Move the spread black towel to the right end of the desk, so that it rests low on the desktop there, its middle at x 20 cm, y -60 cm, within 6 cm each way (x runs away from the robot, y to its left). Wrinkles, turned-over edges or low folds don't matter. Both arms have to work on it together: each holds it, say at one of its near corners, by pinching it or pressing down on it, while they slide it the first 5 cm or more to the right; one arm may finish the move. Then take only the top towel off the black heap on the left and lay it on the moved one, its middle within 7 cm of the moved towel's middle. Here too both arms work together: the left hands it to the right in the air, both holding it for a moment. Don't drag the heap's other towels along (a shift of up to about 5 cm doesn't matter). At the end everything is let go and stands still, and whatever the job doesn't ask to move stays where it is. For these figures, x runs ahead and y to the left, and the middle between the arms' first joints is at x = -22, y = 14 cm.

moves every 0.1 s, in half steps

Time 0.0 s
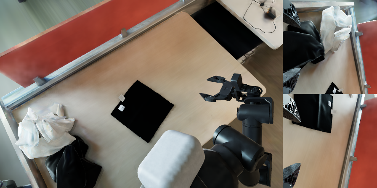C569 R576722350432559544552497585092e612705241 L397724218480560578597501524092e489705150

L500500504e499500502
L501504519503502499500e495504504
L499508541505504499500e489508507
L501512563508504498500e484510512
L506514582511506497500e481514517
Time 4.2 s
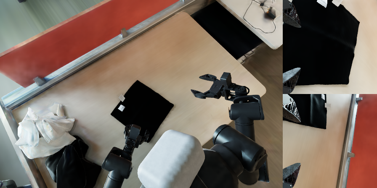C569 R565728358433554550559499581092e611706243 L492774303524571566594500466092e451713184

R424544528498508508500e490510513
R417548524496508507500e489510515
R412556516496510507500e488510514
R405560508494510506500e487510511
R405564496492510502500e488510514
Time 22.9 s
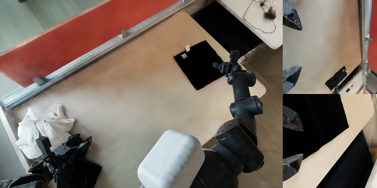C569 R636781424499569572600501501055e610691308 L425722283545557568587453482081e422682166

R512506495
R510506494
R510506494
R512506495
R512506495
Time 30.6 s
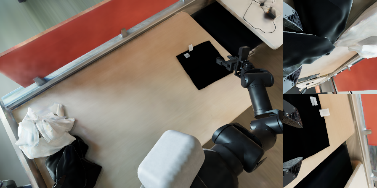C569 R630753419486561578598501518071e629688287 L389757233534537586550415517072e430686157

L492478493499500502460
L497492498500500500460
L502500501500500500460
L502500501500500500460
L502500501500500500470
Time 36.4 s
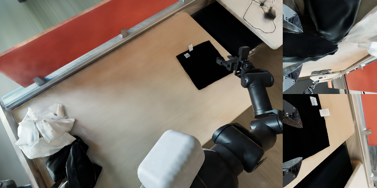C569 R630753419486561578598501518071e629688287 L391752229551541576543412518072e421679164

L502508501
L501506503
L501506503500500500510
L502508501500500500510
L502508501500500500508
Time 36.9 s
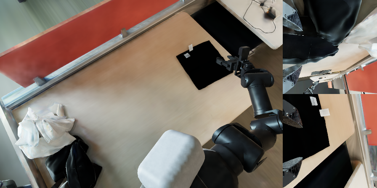C569 R630753419486561578598501518071e629688287 L391754229551541576543412518080e422680164

L503506502
L503506502
L503508502
L503508502
L502508501e496494500
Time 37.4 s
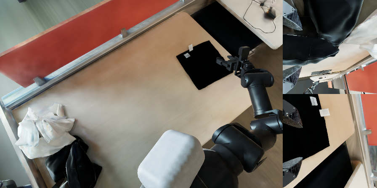C569 R630753419486561578598501518071e629688287 L392755230551540576543411518081e422681165

L502506501
L503508499
L503506502
L504506505
L505506503
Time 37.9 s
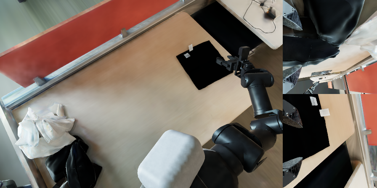C569 R630753419486561578598501518071e629688287 L392756230551541576543412518081e422681165

L505508503
L505508503
L505508503
L503506502
L505506503
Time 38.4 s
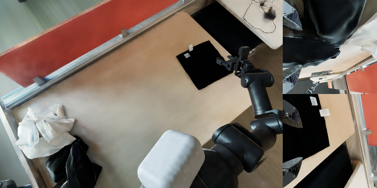C569 R630753419486561578598501518071e629688287 L393758231551540576543412518081e422682165

L507504504
L507502504
L507502504
L507504504
L507504504
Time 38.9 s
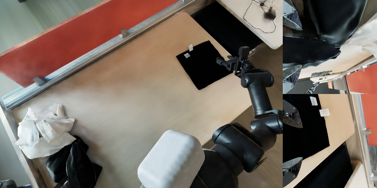C569 R630753419486561578598501518071e629688287 L395758232551541576543412518081e423682164

L507504504
L509504505
L510504503
L510504503
L506504501
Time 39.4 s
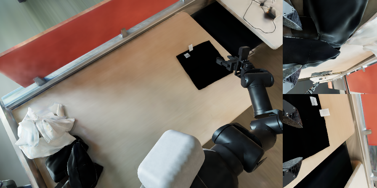C569 R630753419486561578598501518071e629688287 L396759233551540576543412518081e423682163

L507504504
L507504504
L510502503
L510502503
L508502502
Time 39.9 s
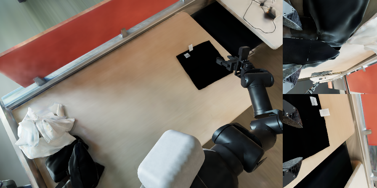C569 R630753419486561578598501518071e629688287 L397759234551540576543412518081e424682163

L507502504
L507502504
L509502505
L509502505
L509502505
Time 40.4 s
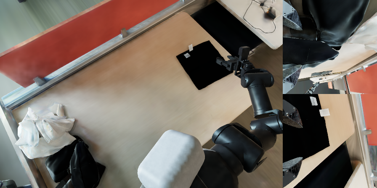C569 R630753419486561578598501518071e629688287 L399759235551541576543412518082e424682162

L507502504
L510502503
L510502503
L509502505
L507502504
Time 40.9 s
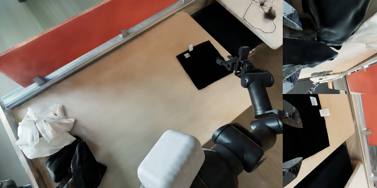C569 R630753419486561578598501518071e629688287 L400759236551541576543412518082e425683161

L507502504
L507502504
L509502505
L509500505
L507500504
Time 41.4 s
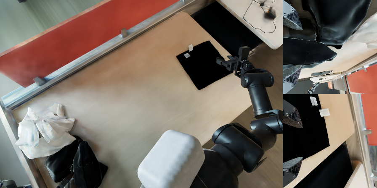C569 R630753419486561578598501518071e629688287 L402759237551541576543412518082e425683161

L503500502
hold
hold
hold
L501484498
L501468498
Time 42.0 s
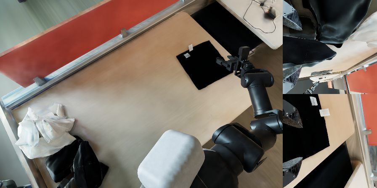C569 R630753419486561578598501518071e629688287 L402757237551540576543411518082e425682160

L497460498500512512500
L499462497501524522500
L503460499504530525493
L509462501504530525493
L514464504501530526489
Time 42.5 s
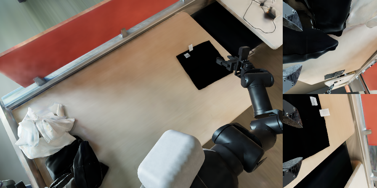C569 R630753419486561578598501518071e629688287 L403748237558549566561421505077e423673156

L519468504501530526491
L525474508503532527489
L529480510501532526492
L531484511501528522490
L526490511502524520493
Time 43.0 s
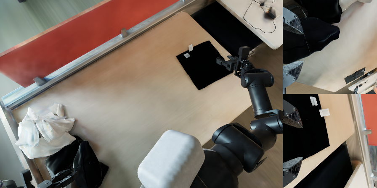C569 R630753419486561578598501518071e629688287 L410742240561561551576436486063e421665153

L524496507502520517495
L523496509502520517494
L524496510503522518495
L523496511503520515500
L524498510502520517500
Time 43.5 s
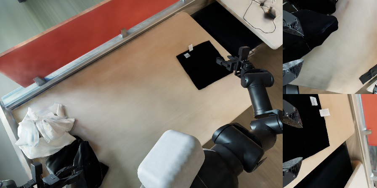C569 R630753419486561578598501518071e629688287 L416742242559569542581448471056e420662153

L524500510501522519500
L524498510503520515500
L524500510503520515500
L526500511502520517500
L524498510502520517500
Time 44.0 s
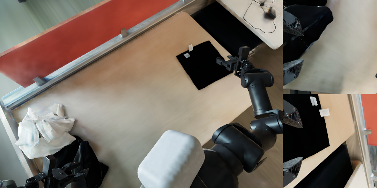C569 R630753419486561578598501518071e629688287 L422742244555577533581461456056e419659154

L523500509502520517500
L524502510501522519500
L525502508502522517500
L524504510502522517500
L524508510502522517500
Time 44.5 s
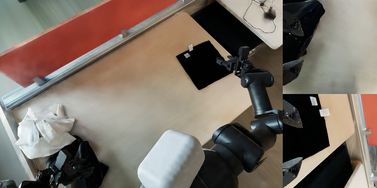C569 R630753419486561578598501518071e629688287 L427743247548584526578473443056e416654156

L524506507501520514500
L523510504500520516500
L521514503501522519500
L522516499500522516500
L518520501500522516500
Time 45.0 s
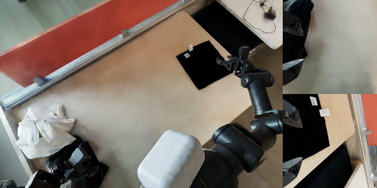C569 R630753419486561578598501518071e629688287 L433746249538591519568487428056e411639166

L514522504501522519500
L515520502500520516500
L514524499501520514500
L509528501502522517500
L510524499500520516500
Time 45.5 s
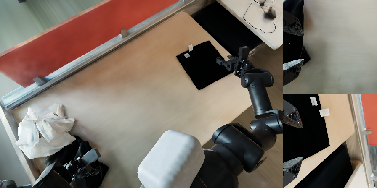C569 R630753419486561578598501518071e629688287 L435752250526595515556498417056e408634177

L510524499498514511500
L507528500499510506500
L504526498500508504500
L501526498
L500528500
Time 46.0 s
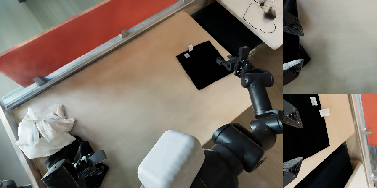C569 R630753419486561578598501518071e629688287 L437758250523597513550500413056e406634185

L500526500
L500526500
L502528501
L500526500
L490514494
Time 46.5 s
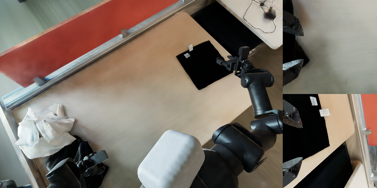C569 R630753419486561578598501518071e629688287 L437765250523597513550500413056e406636188

L477504489
L470500485
L470500485
L470500485
L471500486
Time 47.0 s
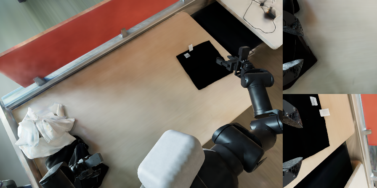C569 R630753419486561578598501518071e629688287 L431765246523597513550500413056e406636183

L471500486
L471500486
L470500485
L471498486
L473498487
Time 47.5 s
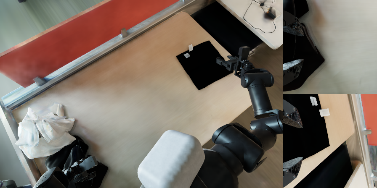C569 R630753419486561578598501518071e629688287 L425765243523597513550500413056e407637178

L477500489
L480500491
L482500492
L482500492
L482500492
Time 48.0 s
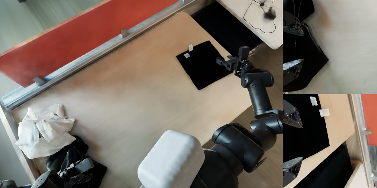C569 R630753419486561578598501518071e629688287 L421765241523597513550500413056e408637174

L483500493
L483500493
L486500492
L488500493
L489498496
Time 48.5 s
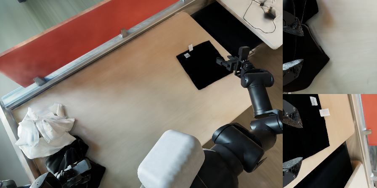C569 R630753419486561578598501518071e629688287 L419764239523597513550500413056e409637173

L489498496
L489500496
L490500494
L490500494
L489500496
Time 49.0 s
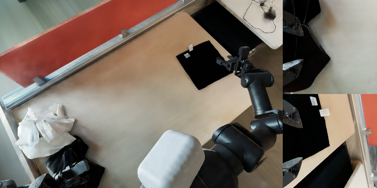C569 R630753419486561578598501518071e629688287 L417764238523597513550500413056e409638171

L489500496
L491500495
L491500495
L490500494
L489500496
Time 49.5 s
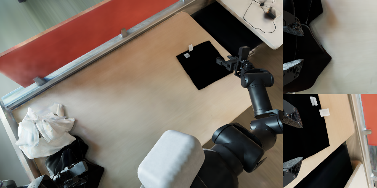C569 R630753419486561578598501518071e629688287 L415764237523597513550500413056e409638171

L490500497
L495500497
L497500498
hold
hold
hold
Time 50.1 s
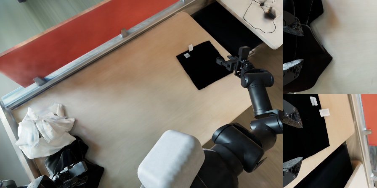C569 R630753419486561578598501518071e629688287 L415764237523597513550500413056e409638170

hold
hold
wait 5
L502482501
L503466502
L508458507501498498500
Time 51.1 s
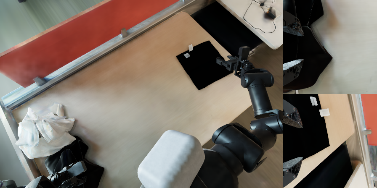C569 R630753419486561578598501518071e629688287 L414760237522597513550500414056e410636169

L509458505500494496500
L505458503501484487500
L503458502501474478500
L493458500502470476500
L490458501501470478500
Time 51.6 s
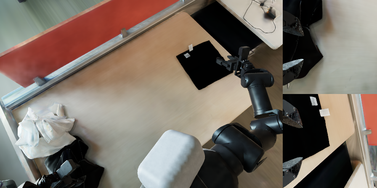C569 R630753419486561578598501518071e629688287 L416749238535592519565491425056e412630165

L486460496500468479500
L484460495501470478500
L477466491500470477500
L474470489500470477500
L472478488500472479500
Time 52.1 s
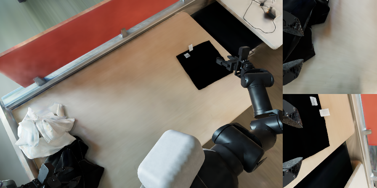C569 R630753419486561578598501518071e629688287 L413740237547583529578476442056e414627163

L472486488501476482500
L477490489502480485500
L477494489500480484500
L475496488500478484500
L474498489500480484500
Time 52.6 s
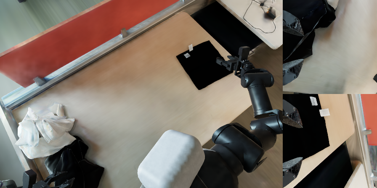C569 R630753419486561578598501518071e629688287 L405737233553575540584463460056e415629161

L477500489500480484500
L474502489500478484500
L478504487500480484500
L477504489502478485500
L476506486501478482500
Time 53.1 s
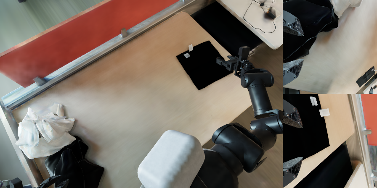C569 R630753419486561578598501518071e629688287 L399737231555567551583451475056e414635160

L477506484500480484500
L476506490500480484508
L475506488500478484508
L476506490500478484507
L478506487500480484508
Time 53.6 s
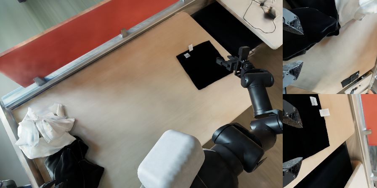C569 R630753419486561578598501518071e629688287 L393738227554559561578439490063e414642159

L477506489501478482506
L477506489500480484500
L476504490502482485507
L476502493502482485506
L478502494503482488500
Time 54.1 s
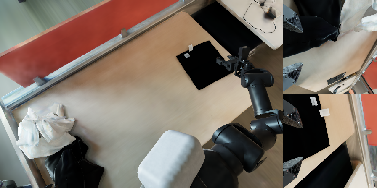C569 R630753419486561578598501518071e629688287 L388739224551552569570429501071e415649158

L481500496503484490500
L485502494501486491505
L487504495499488490505
L488502497501490491500
L487500499502490492500
